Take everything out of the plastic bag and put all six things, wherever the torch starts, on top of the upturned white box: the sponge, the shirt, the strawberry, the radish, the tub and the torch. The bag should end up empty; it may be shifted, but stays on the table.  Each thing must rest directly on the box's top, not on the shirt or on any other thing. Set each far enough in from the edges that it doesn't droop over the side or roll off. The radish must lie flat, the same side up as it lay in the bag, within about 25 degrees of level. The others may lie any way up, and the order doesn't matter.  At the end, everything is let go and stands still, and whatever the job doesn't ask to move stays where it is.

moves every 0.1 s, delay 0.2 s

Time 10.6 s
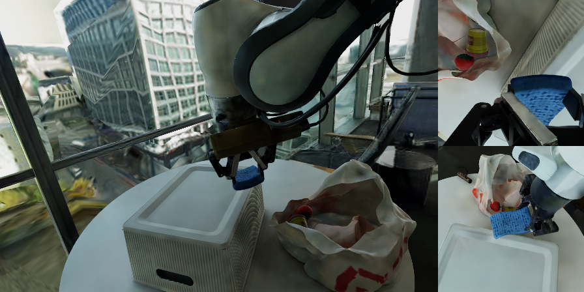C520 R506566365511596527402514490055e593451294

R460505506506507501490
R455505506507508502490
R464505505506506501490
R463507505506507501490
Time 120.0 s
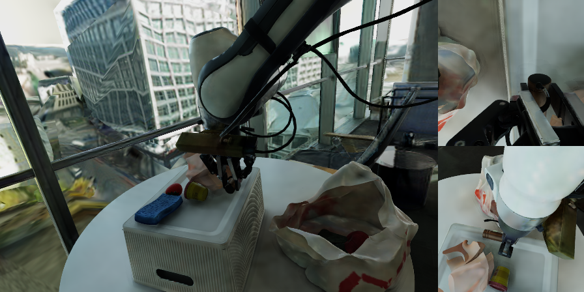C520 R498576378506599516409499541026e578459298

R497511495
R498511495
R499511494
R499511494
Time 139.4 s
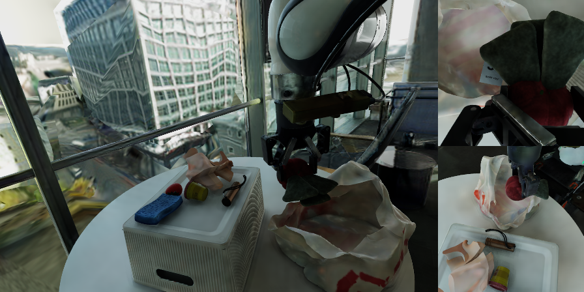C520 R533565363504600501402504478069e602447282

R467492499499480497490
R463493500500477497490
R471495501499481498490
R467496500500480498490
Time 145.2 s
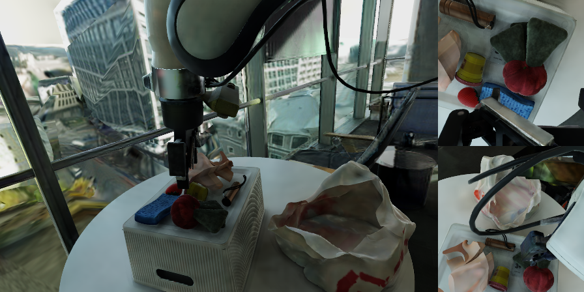C520 R477555356491599513490512401085e589457306

R519499488497498497500
R514502492496498498500
R511502493496498499500
R509501493497498499500
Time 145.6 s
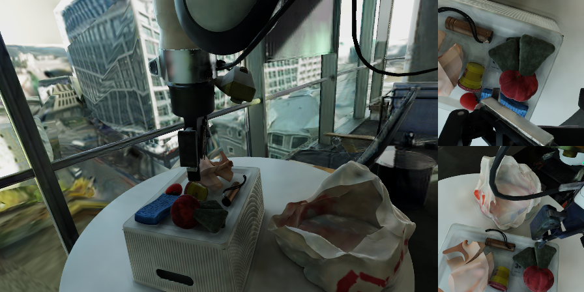C520 R482551352493599515490514401085e593452297

R507499494498498499500
R505498495
R503498496
R501498498
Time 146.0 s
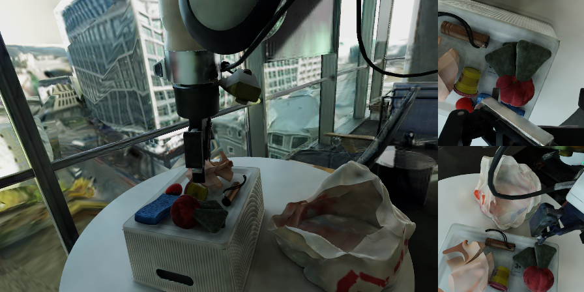C520 R484552351493599512491511401085e594452297

hold
hold
hold
hold
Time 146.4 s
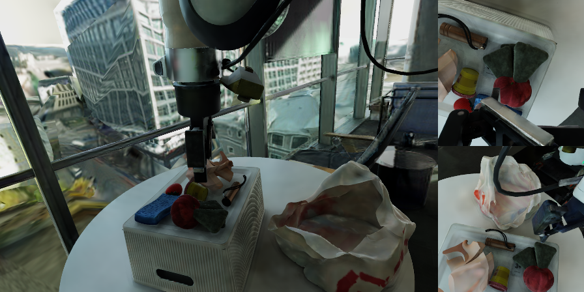C520 R485551350494599512492511401085e594452295

hold
hold
hold
hold
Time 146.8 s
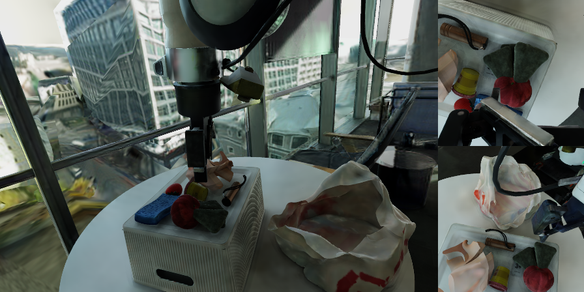C520 R485551350494599512492511401085e594451295

hold
hold
hold
hold
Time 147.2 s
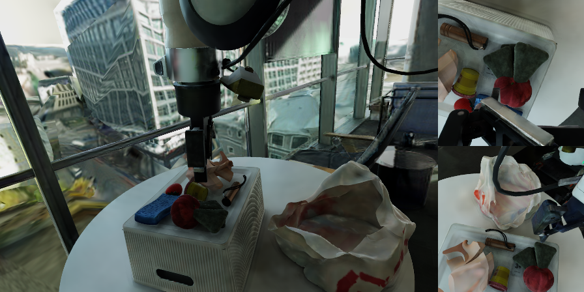C520 R485551350494599512492511401085e594451295

hold
hold
hold
hold
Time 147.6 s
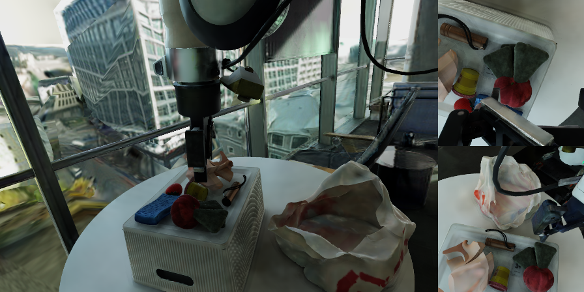C520 R485551350494599512492511401085e594451295

done
